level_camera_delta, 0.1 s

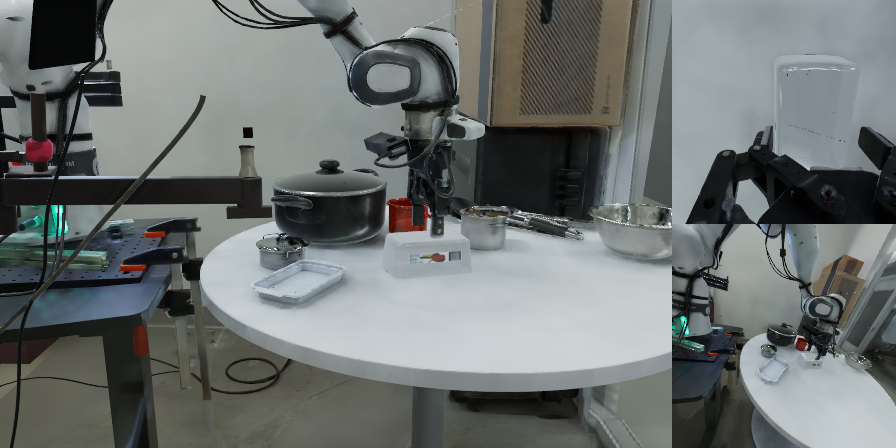R 160 277 1033, -1 100 0, -23 0 97, 82. Camera 346, 0 25 97, 100 0 0

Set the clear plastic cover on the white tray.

R502509500500500500500
